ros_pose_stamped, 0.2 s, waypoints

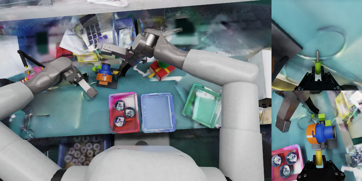R 434 120 136, -9 52 -85, 97 -14 -19, 18. L 426 349 17, 10 10 -99, -69 72 0, 15. Camera 138 3 855, 27 4 -96, 1 -100 -4
right_pose: {position: {x: 0.4337, y: 0.1196, z: 0.1361}, orientation: {x: -0.742, y: -0.613, z: -0.134, w: 0.237}}
right_gripper: {position: 0.0180}
left_pose: {position: {x: 0.4259, y: 0.3491, z: 0.0167}, orientation: {x: -0.372, y: 0.925, z: 0.027, w: 0.064}}
left_gripper: {position: 0.0151}

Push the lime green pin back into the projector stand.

right_pose: {position: {x: 0.4256, y: 0.1216, z: 0.1321}, orientation: {x: -0.740, y: -0.614, z: -0.143, w: 0.235}}
right_gripper: {position: 0.0000}
left_pose: {position: {x: 0.4256, y: 0.3489, z: 0.0160}, orientation: {x: -0.371, y: 0.926, z: 0.026, w: 0.063}}
left_gripper: {position: 0.0000}
